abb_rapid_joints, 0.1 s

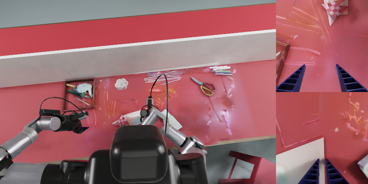R joints -26 -22 42 -102 -8 84 -35, 368 -112 18, 42 -3 -91, -6 -100 0, 13. L joints -14 97 -41 -114 112 34 153, 287 300 137, 19 -47 -86, -93 -36 0, 62. Camera 45 -28 1230, 37 -1 -93, -4 -100 -1
T_ROB_R: MoveAbsJ [-25.8,-22.1,42.0,-101.8,-8.1,83.8,-35.0], vmax, fine, tool0;
T_ROB_R: g_MoveTo 13.4;
T_ROB_L: MoveAbsJ [-13.8,97.2,-41.0,-113.8,112.3,33.6,153.1], vmax, fine, tool0;
T_ROB_L: g_MoveTo 62.1;

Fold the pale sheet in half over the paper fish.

T_ROB_R: MoveAbsJ [-25.7,-22.1,42.1,-101.8,-8.1,83.7,-34.9], vmax, fine, tool0;
T_ROB_R: g_MoveTo 0.0;
T_ROB_L: g_MoveTo 62.8;
